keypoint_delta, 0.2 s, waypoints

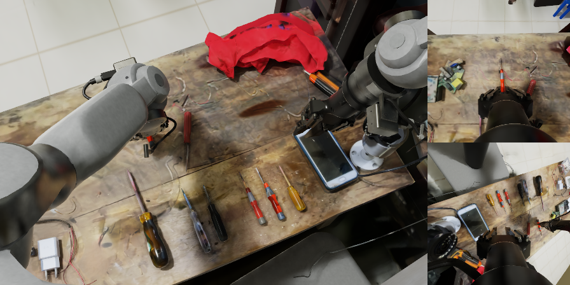R 174 819 374, -37 93 0, -93 -37 0, 25. L -146 929 419, -8 98 19, 92 -1 39, 11. Camera 941, 0 92 40, 100 0 0

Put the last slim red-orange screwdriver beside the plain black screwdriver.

R500500500504502500495499500 L499501499490500495511499504
